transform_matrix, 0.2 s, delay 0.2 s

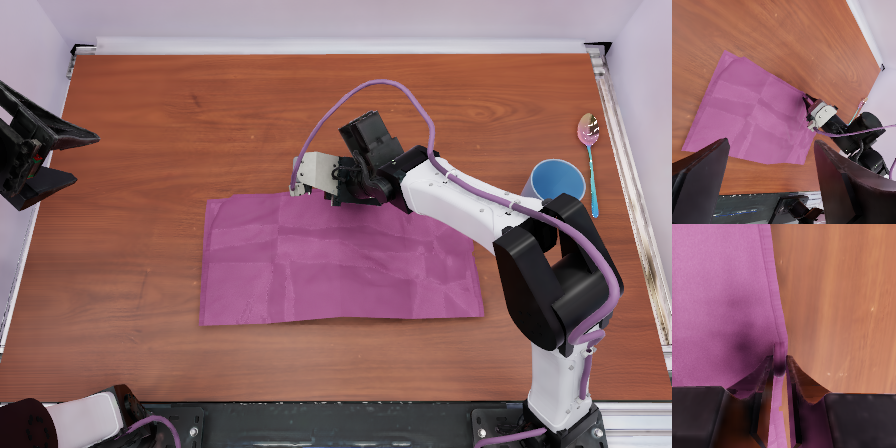R 408 -34 40, 34 39 -85, 94 -6 35, 9. L 317 328 313, 64 -27 -72, 45 -62 64, 64. Camera 1 2 851, 38 0 -92, 0 -100 0
right matrix: -0.085 0.936 0.342 0.408 0.917 -0.061 0.395 -0.034 0.390 0.347 -0.853 0.040; gripper: 0.009
left matrix: 0.621 0.448 0.643 0.317 0.732 -0.625 -0.272 0.328 0.280 0.639 -0.716 0.313; gripper: 0.064

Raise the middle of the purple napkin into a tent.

right matrix: -0.077 0.931 0.358 0.411 0.761 -0.177 0.624 -0.037 0.644 0.321 -0.694 0.058; gripper: 0.000
left matrix: 0.622 0.449 0.642 0.316 0.732 -0.624 -0.273 0.328 0.278 0.640 -0.717 0.313
